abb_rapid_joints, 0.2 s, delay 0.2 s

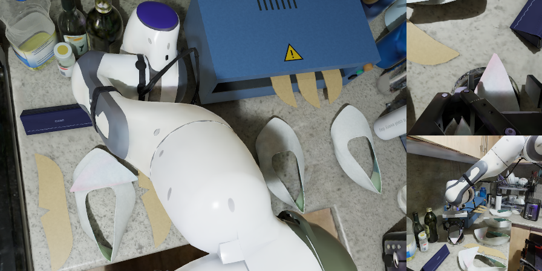R joints 21 36 -8 -100 16 132 48, 625 178 87, -9 12 -99, 73 69 2, 64. Camera 301 203 953, 27 -23 -94, -6 -97 22
MoveAbsJ [20.8,36.4,-8.1,-100.4,16.5,132.3,48.1], vmax, fine, tool0;
g_MoveTo 64.4;

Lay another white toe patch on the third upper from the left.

MoveAbsJ [22.5,37.7,-9.7,-99.2,16.4,131.6,49.9], vmax, fine, tool0;
g_MoveTo 64.5;
